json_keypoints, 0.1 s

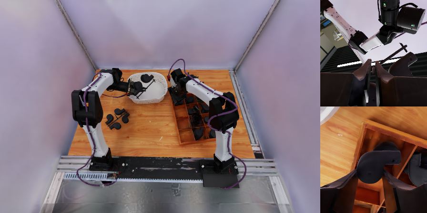R 394 -87 74, 30 19 -94, 47 -88 -3, 40. L 355 109 246, -7 -98 -20, 90 -15 41, 4. Camera -110 -2 853, 51 3 -86, 2 -100 -2
{"right": {"points": [358.9, -109.2, 186.0, 380.5, -60.5, 74.4, 408.4, -113.1, 72.7]}, "left": {"points": [363.5, 226.6, 270.6, 365.8, 107.7, 251.0, 344.4, 111.2, 241.2]}}

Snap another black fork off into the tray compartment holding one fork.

{"right": {"points": [363.6, -112.3, 187.6, 397.1, -82.6, 75.8, 406.0, -100.5, 75.5]}, "left": {"points": [363.5, 226.6, 270.4, 364.0, 107.9, 249.8, 346.1, 111.0, 241.5]}}
